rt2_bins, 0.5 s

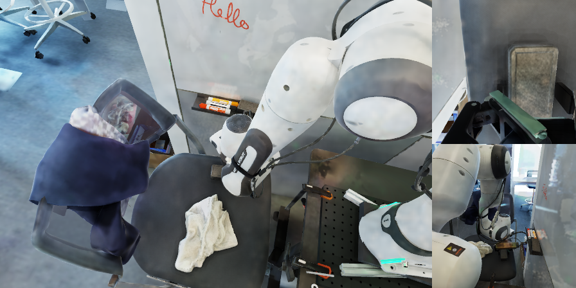R 484 -100 -8, 4 0 -100, -21 98 -1, 70. Camera 415 260 843, 16 -48 -86, -95 -32 0

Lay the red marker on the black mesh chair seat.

0 135 120 176 122 128 123 81
